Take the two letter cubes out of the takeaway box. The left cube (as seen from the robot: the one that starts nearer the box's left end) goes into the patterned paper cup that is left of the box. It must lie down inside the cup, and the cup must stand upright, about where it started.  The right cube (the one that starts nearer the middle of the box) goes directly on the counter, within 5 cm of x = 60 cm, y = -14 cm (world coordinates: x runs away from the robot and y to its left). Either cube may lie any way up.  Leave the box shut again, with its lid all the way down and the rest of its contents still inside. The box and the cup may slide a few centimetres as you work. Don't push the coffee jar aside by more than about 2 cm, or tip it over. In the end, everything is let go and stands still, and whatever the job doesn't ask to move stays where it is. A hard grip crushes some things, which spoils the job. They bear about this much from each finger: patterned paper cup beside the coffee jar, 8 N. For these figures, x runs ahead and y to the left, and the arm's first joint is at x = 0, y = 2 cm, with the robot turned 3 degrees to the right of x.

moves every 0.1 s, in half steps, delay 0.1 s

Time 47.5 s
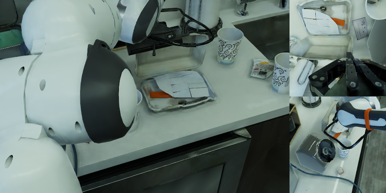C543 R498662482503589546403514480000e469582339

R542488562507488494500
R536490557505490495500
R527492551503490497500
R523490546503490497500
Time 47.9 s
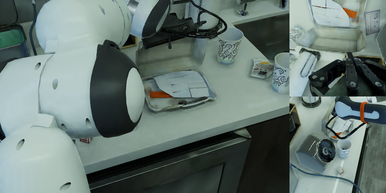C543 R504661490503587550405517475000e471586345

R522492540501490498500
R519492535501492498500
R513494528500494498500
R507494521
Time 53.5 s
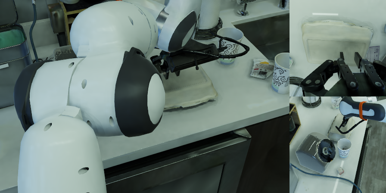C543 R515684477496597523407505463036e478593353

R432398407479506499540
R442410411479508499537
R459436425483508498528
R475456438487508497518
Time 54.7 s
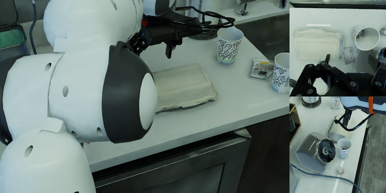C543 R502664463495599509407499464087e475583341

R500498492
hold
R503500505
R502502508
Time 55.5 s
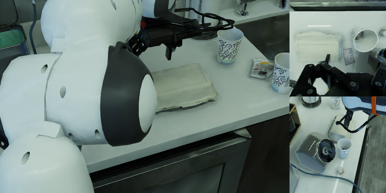C543 R502663461496599510406500465087e475582339

R501502504
R501502504
R501502504
R501502504
R501502504
R501502504
R501502504
R501500504
hold
hold
R501498504
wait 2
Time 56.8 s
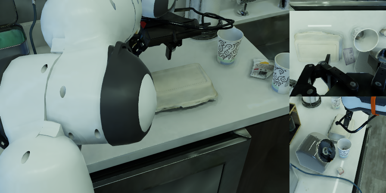C543 R502663462496599510406500465087e474582339

done
